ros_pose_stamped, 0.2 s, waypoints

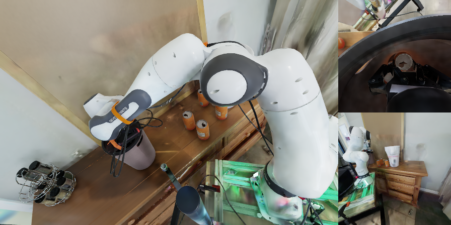R 622 -3 118, -19 19 -96, 71 70 0, 58. Camera 229 228 725, 34 -60 -73, -94 -21 -27
pose: {position: {x: 0.6217, y: -0.0033, z: 0.1182}, orientation: {x: -0.383, y: -0.914, z: -0.051, w: 0.125}}
gripper: {position: 0.0575}

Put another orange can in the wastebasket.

pose: {position: {x: 0.6260, y: 0.0004, z: 0.1170}, orientation: {x: -0.379, y: -0.915, z: -0.053, w: 0.126}}
gripper: {position: 0.0171}
